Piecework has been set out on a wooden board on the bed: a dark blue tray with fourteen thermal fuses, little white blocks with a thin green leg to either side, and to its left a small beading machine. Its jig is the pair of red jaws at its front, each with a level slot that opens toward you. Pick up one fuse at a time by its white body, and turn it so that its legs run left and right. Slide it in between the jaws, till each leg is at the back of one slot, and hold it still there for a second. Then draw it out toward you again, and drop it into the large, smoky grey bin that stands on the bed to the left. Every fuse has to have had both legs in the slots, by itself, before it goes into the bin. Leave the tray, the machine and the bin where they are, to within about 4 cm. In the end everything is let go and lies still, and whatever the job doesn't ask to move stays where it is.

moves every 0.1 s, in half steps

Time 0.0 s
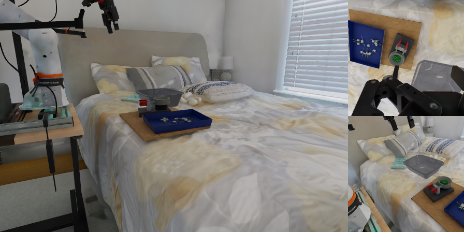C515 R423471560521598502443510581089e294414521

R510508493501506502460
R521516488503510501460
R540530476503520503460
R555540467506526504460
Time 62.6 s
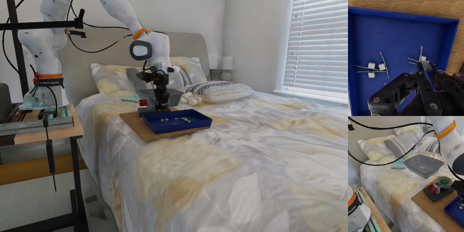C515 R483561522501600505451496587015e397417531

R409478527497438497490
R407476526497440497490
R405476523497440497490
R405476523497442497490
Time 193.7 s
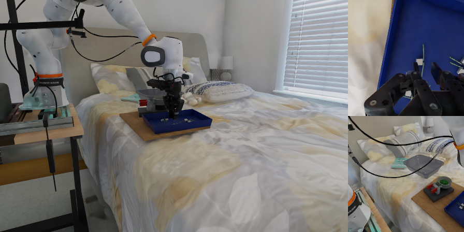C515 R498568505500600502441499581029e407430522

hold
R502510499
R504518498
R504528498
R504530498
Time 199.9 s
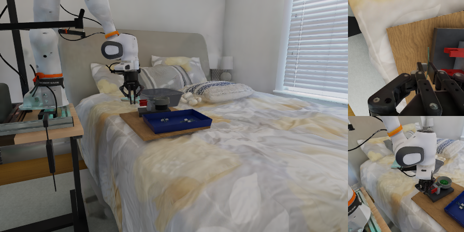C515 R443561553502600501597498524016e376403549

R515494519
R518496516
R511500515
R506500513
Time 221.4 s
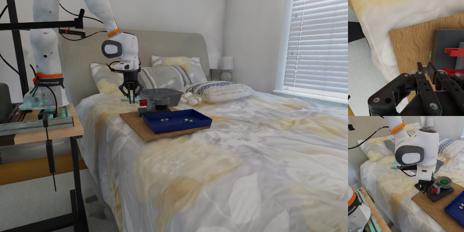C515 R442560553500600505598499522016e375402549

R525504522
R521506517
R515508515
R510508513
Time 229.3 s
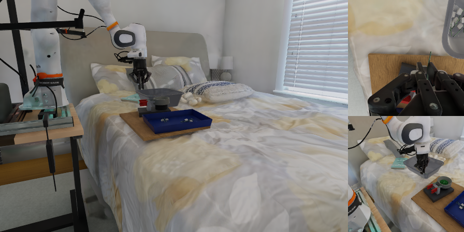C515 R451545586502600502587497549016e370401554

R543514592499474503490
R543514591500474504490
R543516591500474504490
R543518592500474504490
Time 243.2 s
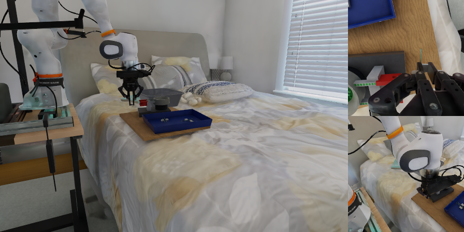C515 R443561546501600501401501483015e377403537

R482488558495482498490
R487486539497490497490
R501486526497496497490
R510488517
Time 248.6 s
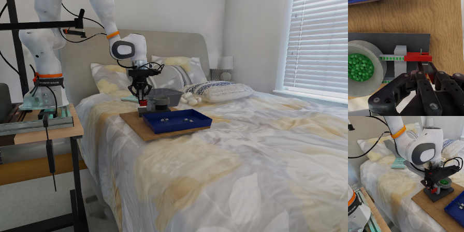C515 R454561557502600499403502477015e383406540

hold
hold
hold
hold
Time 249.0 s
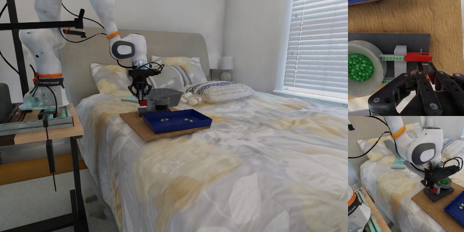C515 R454561557502600499403502477015e383406540

hold
R488500499
R476502495
R457502491
R440500487
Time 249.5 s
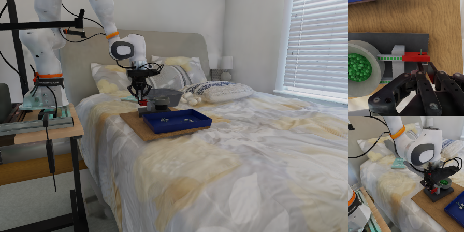C515 R452561557502600499403502477015e382406540

R416494483
R394490479
R407460487
R429430497
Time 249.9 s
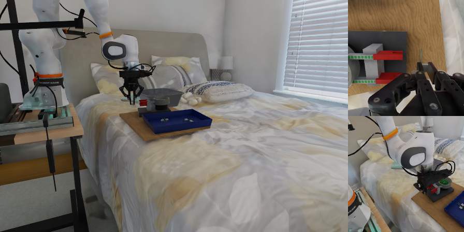C515 R441561556501600499403501478015e377403541

R461410520501506497490
R481404537499510498490
R499426557498514501490
R512452571498516501490
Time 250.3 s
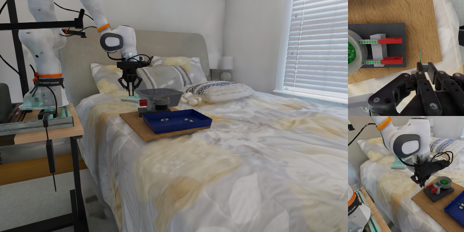C515 R441550561503600499402503482015e365399544

R521474582501518502490
R531488589502520504490
R536496591501520506490
R541502591501520506490
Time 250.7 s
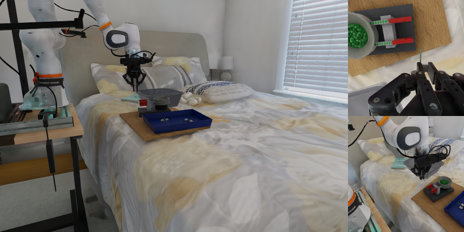C515 R445546573504600499400504491015e366399546

R543508592501520506490
R544510594501520506490
R543510592501520506490
R544508594501520506490
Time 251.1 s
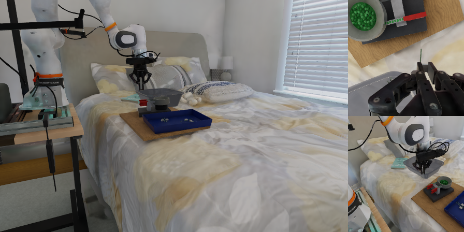C515 R452546586503600500400503501015e373402548

R546508593501518506490
R545508592501518506490
R547510591499518507490
R547512591498520505490
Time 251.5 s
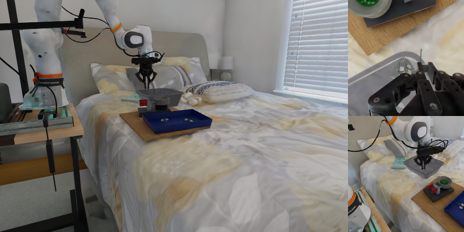C515 R458546600502600501400502510015e381406551

R549512590498520505490
R548518588498520505490
R549522585498520505490
R547526580498518505514
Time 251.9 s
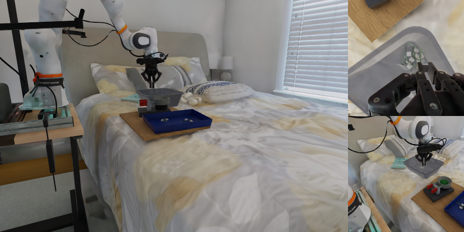C515 R465547613502600501402502519015e388411556

R545528576498516505513
R538518540497514503513
R530508504497514503500
R530494465497516503500
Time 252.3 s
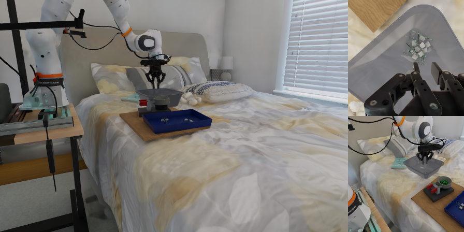C515 R470549619501600502403501526029e393415559

R530484439496518502500
R530484421499522503500
R528484411499524503500
R523484409502526504500
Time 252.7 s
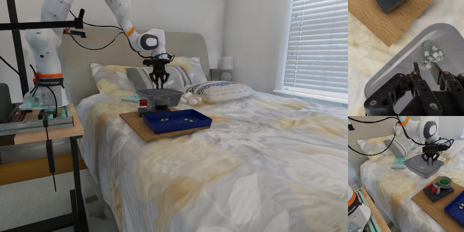C515 R477548607503600500406502535029e394415556

R519486410502526504500
R516488412503528503500
R512490414503526503500
R510492414503526503500
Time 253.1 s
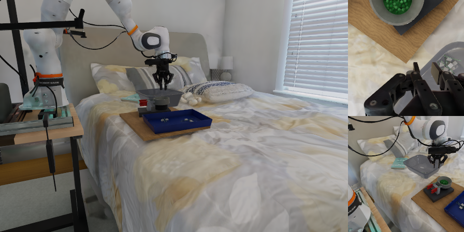C515 R483548593503600500411503546029e394415552

R511492416505526502500
R512494418505526502500
R513494417507528501500
R518494418506528499500
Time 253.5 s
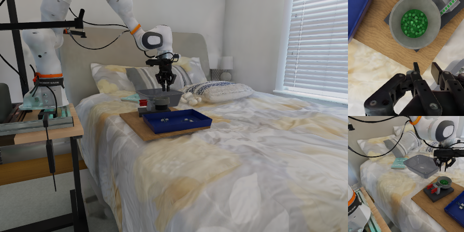C515 R488548579503600500417502556029e394414548

R519494419506526499500
R521494420506526499500
R524494421506526499500
R528494424506526499500
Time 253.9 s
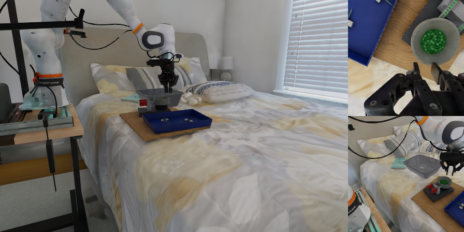C515 R492548565504600500425503566029e395415544

R531498423508526499500
R532502424508526499500
R535506425509526500500
R537516426509526500500
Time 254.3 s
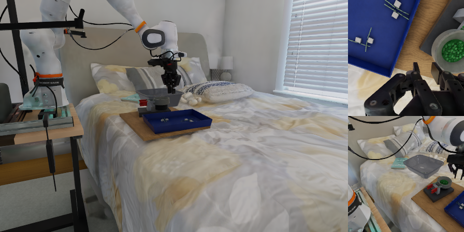C515 R497546551505600501434503575029e396415540

R537526426507526501500
R535532427507526501500
R536542429507526501500
R537548431509526500500
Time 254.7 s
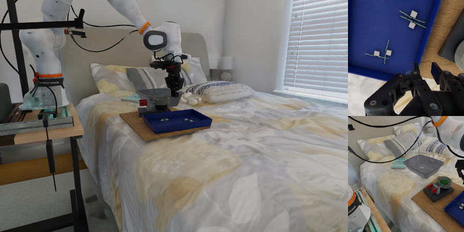C515 R501550538505600501443502582029e399419537

R538550433509526500500
R540556436508526499500
R540558443508526499500
R539556454508524499500
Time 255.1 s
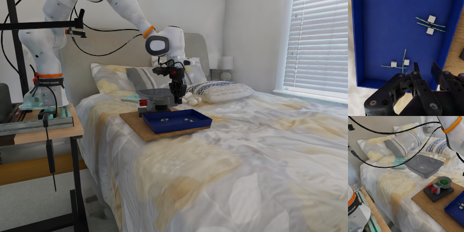C515 R505556527506600501453501588029e404424533

R537550464508520499500
R529536481508514499500
R529532496506512499500
R527528506506510499500
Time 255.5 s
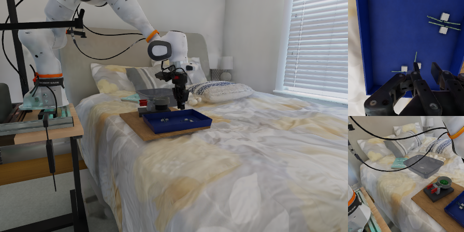C515 R508561522506600502458501591029e407429531

R527528512506510499500
R524530514506508499500
R522530514506508499500
R520528515506506499500
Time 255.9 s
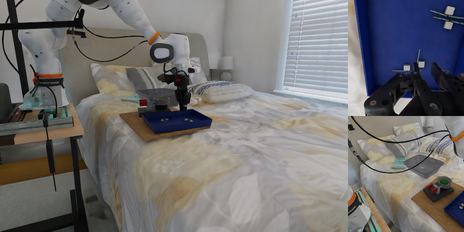C515 R511563522506600502460501592029e409432531

R515522515504506500500
R513516514504506500500
R508512514504504500500
R506510513504504500500
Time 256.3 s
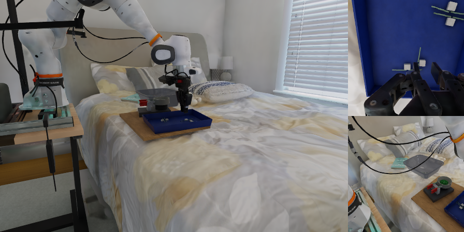C515 R512565522507600502460501592029e411433531

R507512510504504500500
R508516512504504500500
R509518511
R509516509
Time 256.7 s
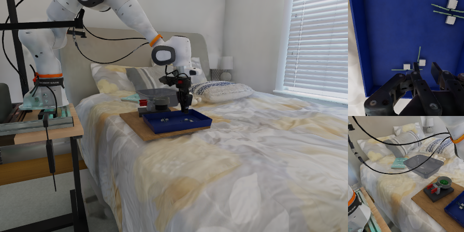C515 R513566523507600503461500592029e411434531

R506514508
R505510506
R503508507
R503506507
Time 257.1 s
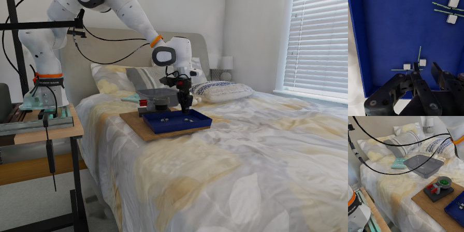C515 R513566523507600503461500592029e412435531

R503506507
R502506505
R502504504
hold
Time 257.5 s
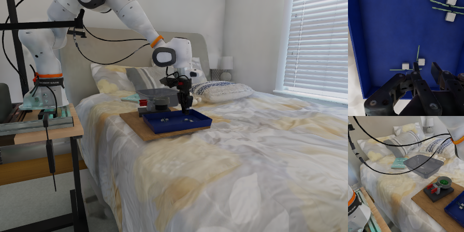C515 R514567524507600504462499592029e412436531

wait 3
R499502498
R501506497
R501506497
R502504499
hold
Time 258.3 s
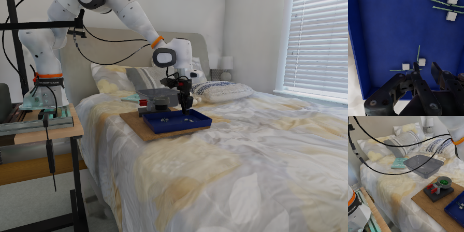C515 R514568524507600504462499593029e412436531

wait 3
R500510500
R502520499
R502520499
R504522498
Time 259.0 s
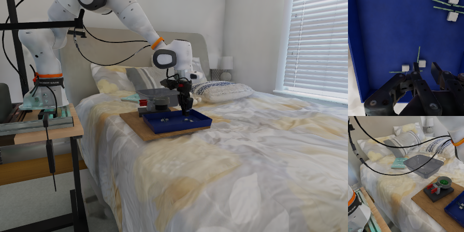C515 R514570524506600504462498593029e413437531

R504522500
R506520499
R504516500
R506516499
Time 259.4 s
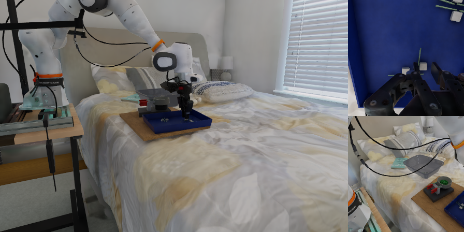C515 R514573524506600504462498593029e414439531

R504516500
R504516500
R504512500
R504508498
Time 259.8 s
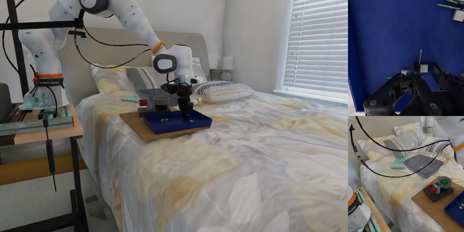C515 R514575524506600504462498593029e415441531

R504502498
R504500498
hold
hold
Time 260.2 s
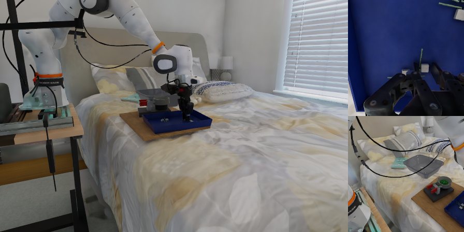C515 R514575524506600504462499593029e415441531

hold
hold
R500500500500500500472
R500500500500500500472
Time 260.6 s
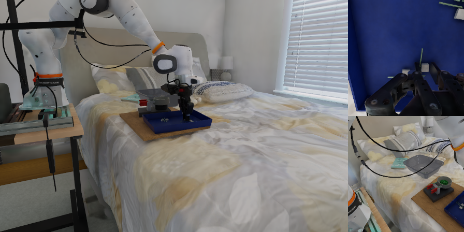C515 R515575524507600504462499593020e415441531

R500500500500500500476
R500500500500500500485
R500500500500500500485
R500500500500500500485
R489488500
R481476502
R481456502
R479438503
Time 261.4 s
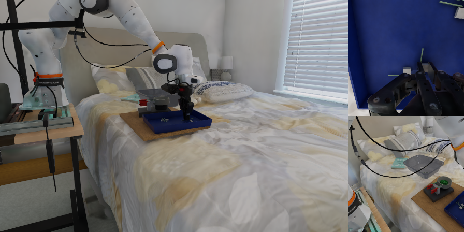C515 R515574524508600504462499593016e414440531

R469416505501488502490
R455404507499478503490
R424418512498466505490
R398434517499458507490
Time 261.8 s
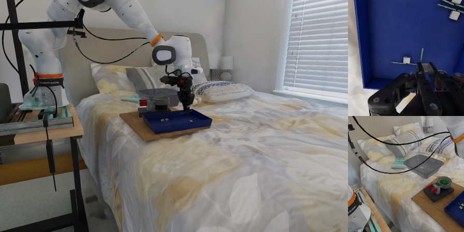C515 R514564524509600504453501588016e410433531

R376458522499454507490
R367472522498452505490
R367476520497452503490
R369478517496450502490
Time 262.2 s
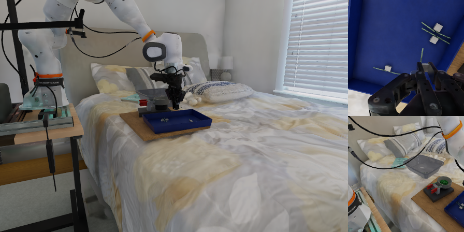C515 R500562527506600505434500575016e404424531

R370476518496450500490
R372474518496448500490
R375472519496448500490
R375472519496448500490
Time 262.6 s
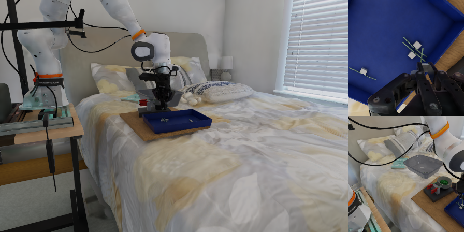C515 R485562530504600505418500557016e397417530

R377472518495448498490
R378472517495448498490
R378474517495448498490
R378474515495448498490
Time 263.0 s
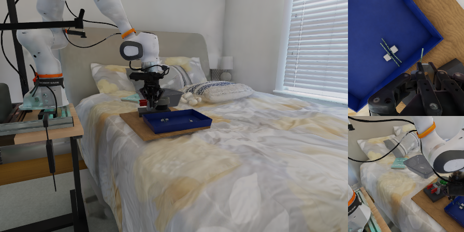C515 R471561533503600505407501536016e390411530

R379474514495448498490
R379472514495448498490
R383472517495448498490
R384474519492448497490
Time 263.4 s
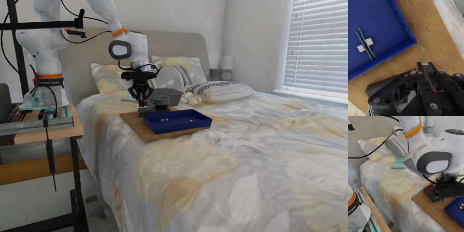C515 R456560536501600506401501512016e383407531

R395478534494450496490
R406482549494448496490
R428486565495456498490
R450488569495464498490
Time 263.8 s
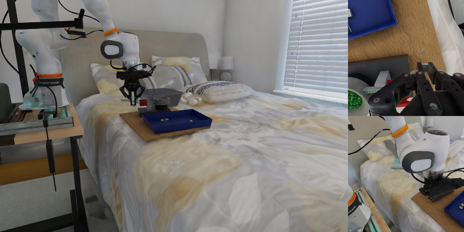C515 R445560544501600506400501491016e378404534

R466490566495472498490
R475490557494478496490
R480490539494484496490
R493490527495490498490
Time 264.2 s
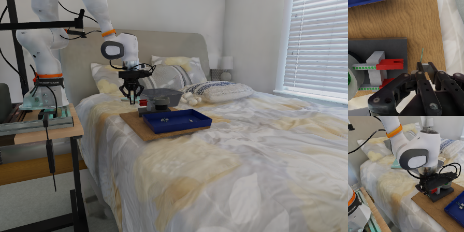C515 R443561552500600505402501480016e377403537

R502490519495494498490
R508492514
R513492514
R515494513
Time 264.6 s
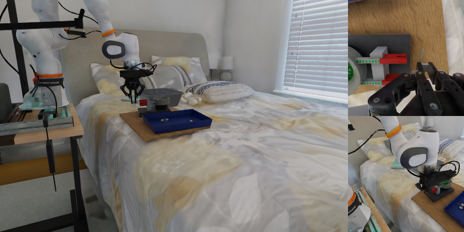C515 R445560554502600504402502479016e378403537

R514498511
R508500508
R502500504
hold
